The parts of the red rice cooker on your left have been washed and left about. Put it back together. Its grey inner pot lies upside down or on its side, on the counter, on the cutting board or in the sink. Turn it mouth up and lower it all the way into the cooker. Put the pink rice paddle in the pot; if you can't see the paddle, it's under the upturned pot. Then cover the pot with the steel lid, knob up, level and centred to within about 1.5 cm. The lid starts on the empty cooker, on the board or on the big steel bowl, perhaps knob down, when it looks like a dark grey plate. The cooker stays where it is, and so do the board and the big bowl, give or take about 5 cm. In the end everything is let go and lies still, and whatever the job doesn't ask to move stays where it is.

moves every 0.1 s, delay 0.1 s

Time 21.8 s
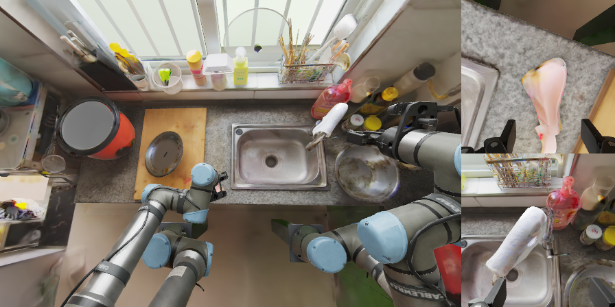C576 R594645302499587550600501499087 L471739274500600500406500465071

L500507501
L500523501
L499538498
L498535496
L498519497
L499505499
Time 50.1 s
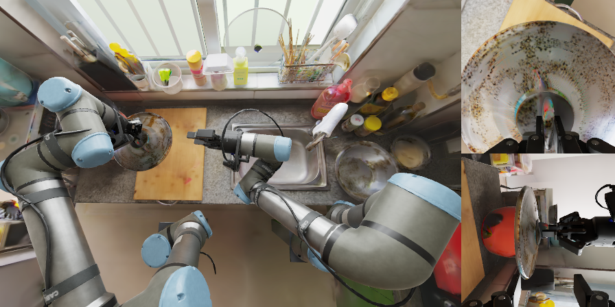C576 R459661305403516518484401503060 L406670308501600500412501452013

R501498500
hold
hold
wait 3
L491499506500497501490
L468500521500490501490
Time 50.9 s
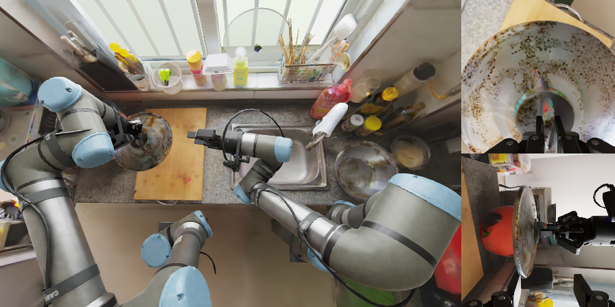C576 R460660305403515518485401503060 L406670308501600500412501452013

L435502539500479501490
L403508551499471500490
L381516553499465500490
L370524546500464500490
L374530533500466500490
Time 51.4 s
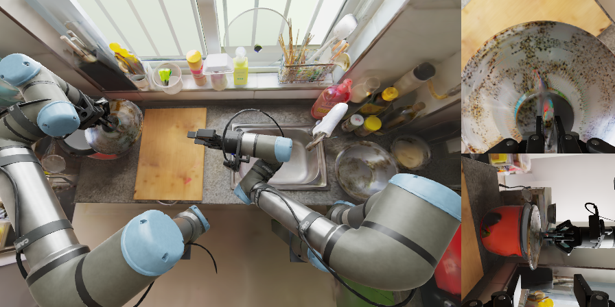C576 R460660305403515518485401503060 L370673327500600500437499423013

L393530520500473500490
L429522510500482500490
L467511503500492500490
L492503500
hold
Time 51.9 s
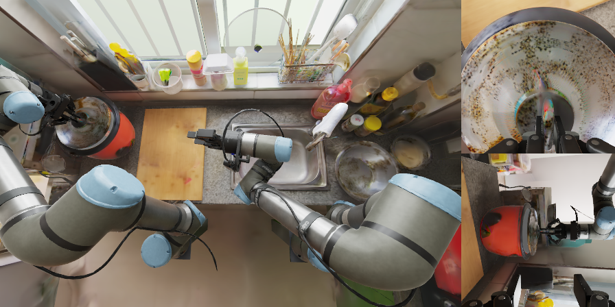C576 R460660305403515518485401503060 L334683334500600500464499407013

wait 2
L500501499
L500502499
L500503500
L499503500
L500503500
L500504500499500501490
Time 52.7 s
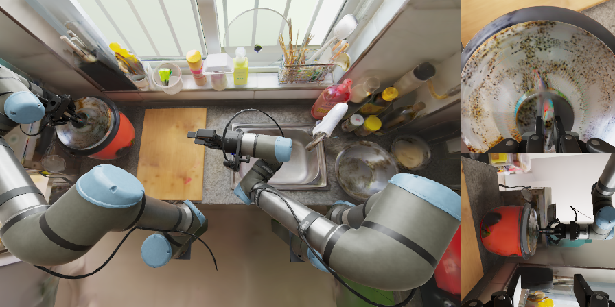C576 R460660305403515518485401503060 L334683334500600499464499407013

L500503500
L501503501
L501503500
L501503501
L501503500
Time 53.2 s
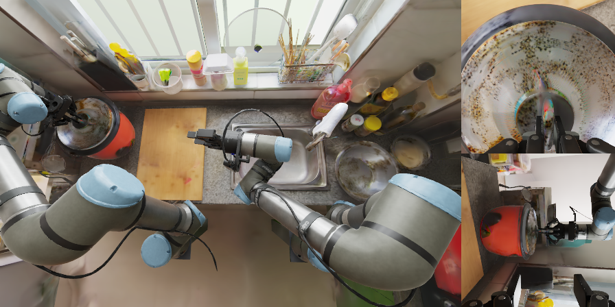C576 R460660305403515518485401503060 L334685334499600499464498407013

L501503501
L501503500
L500503501
L501503500
L500503500
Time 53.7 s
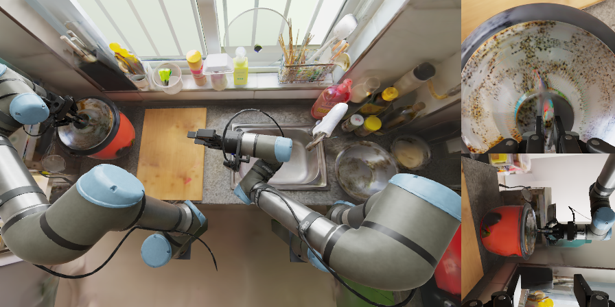C576 R460660305403515518485401503060 L334686334499600499464498407013

L501503500
L500503501
L501503500
L500503500
L501503500
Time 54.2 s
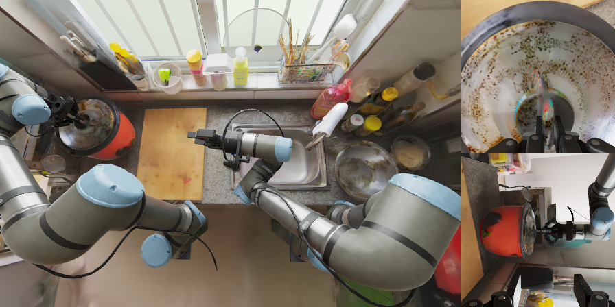C576 R460660305403515518485401503060 L334687334499600499464498407013

L500503501
L501504500
L500500500
hold
hold
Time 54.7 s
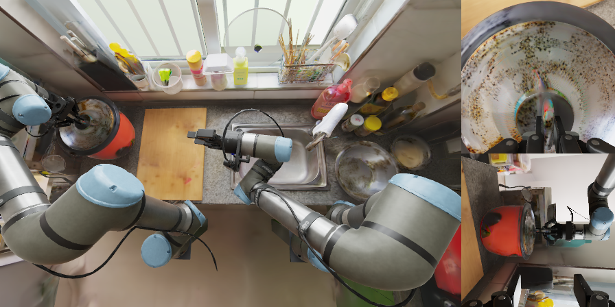C576 R460660305403515518485401503060 L334687334499600499464498407013

hold
hold
L500499500500500500532
L500498500500500500532
L500498500500500500532
L500499500500500500521
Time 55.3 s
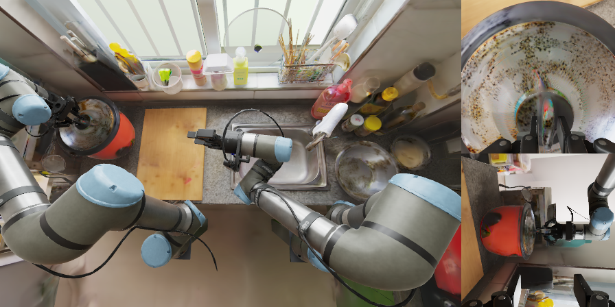C576 R460660305403515518485401503060 L334687334499600499464498407029

L505478497500500500510
L510457493
L514440491
L514440491
L514440491
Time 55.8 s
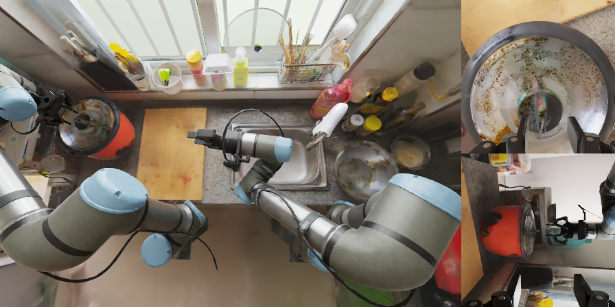C576 R460660305403515518485401503060 L337673331499600498464498407045

L514440491
L510462494
L505483498
hold
hold
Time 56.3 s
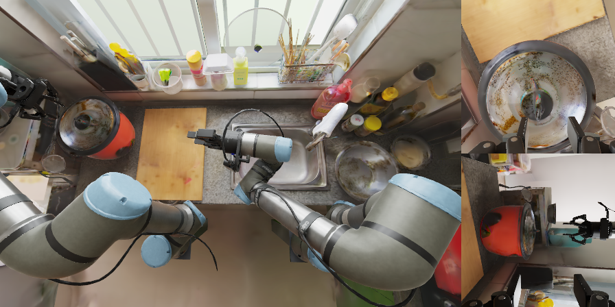C576 R460660305403515518485401503060 L341655329499600498464498407045

hold
hold
hold
hold
hold
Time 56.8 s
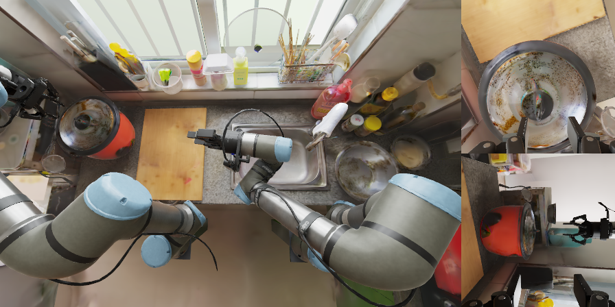C576 R460660305403515518485401503060 L341655329499600499464498407045

hold
hold
hold
hold
hold
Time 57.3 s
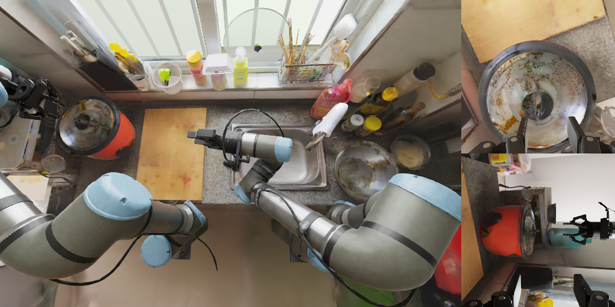C576 R460660305403515518485401503060 L341655329499600499464498407045

done
